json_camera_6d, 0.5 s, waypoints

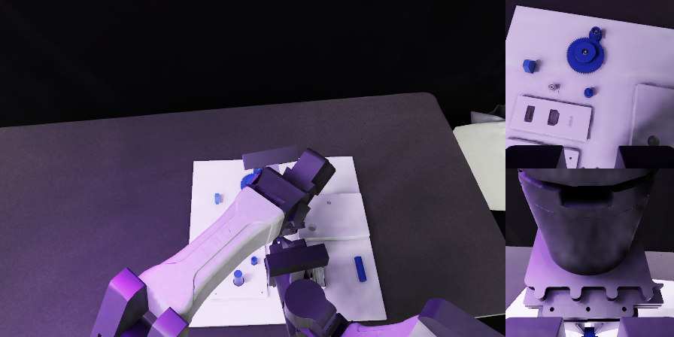R 46 138 786, -20 -75 63, 98 -17 12, 9. L 41 117 796, -10 7 99, 98 -17 11, 9. Camera 814, 0 -57 -82
{"right": {"position": [0.046, 0.138, 0.786], "rotation": [-0.018, -0.637, -0.771, 0.979, -0.168, 0.117], "gripper": 0.009}, "left": {"position": [0.041, 0.117, 0.796], "rotation": [-0.176, -0.983, 0.055, 0.979, -0.170, 0.110], "gripper": 0.009}}

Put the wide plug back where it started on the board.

{"right": {"position": [0.047, 0.139, 0.787], "rotation": [-0.026, -0.642, -0.766, 0.979, -0.173, 0.112], "gripper": 0.000}, "left": {"position": [0.042, 0.117, 0.795], "rotation": [-0.178, -0.982, 0.057, 0.979, -0.171, 0.108], "gripper": 0.035}}
